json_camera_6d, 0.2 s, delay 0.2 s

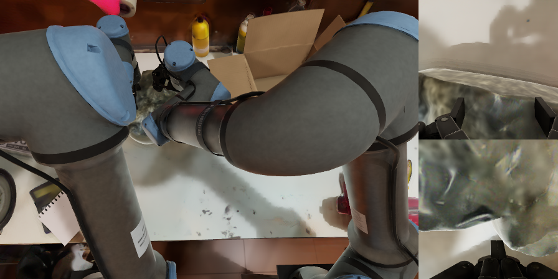R -69 -133 944, 1 22 97, 26 -94 21, 1. L -260 -145 959, -4 46 88, 1 -89 47, 76. Camera 908, 2 -44 -90
{"right": {"position": [-0.069, -0.133, 0.944], "rotation": [-0.966, -0.250, 0.066, 0.259, -0.942, 0.213], "gripper": 0.001}, "left": {"position": [-0.260, -0.145, 0.959], "rotation": [-0.999, -0.025, -0.032, 0.007, -0.885, 0.465], "gripper": 0.076}}

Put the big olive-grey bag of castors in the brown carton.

{"right": {"position": [-0.068, -0.137, 0.947], "rotation": [-0.968, -0.243, 0.062, 0.251, -0.944, 0.214], "gripper": 0.001}, "left": {"position": [-0.257, -0.146, 0.962], "rotation": [-1.000, -0.012, -0.027, -0.003, -0.881, 0.473], "gripper": 0.076}}
